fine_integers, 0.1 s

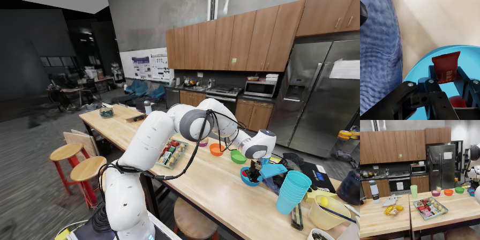R 531 -415 16, 0 0 -100, -71 71 0, 27. Camera -127 -335 701, 75 49 -44, 52 -85 -5
53078,-41537,1622,-12023,29009,-23,2740

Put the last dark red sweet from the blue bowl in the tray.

52811,-41269,1821,-12052,29085,75,11
